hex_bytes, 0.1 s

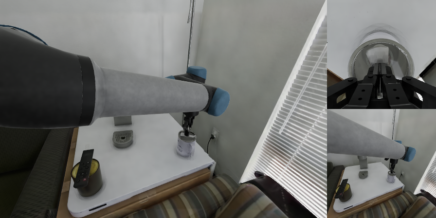R 132 400 537, 0 100 1, 43 0 90, 1. Camera 521, 2 46 89, 100 -4 0

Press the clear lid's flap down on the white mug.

7FA7F67C1809807801FFF
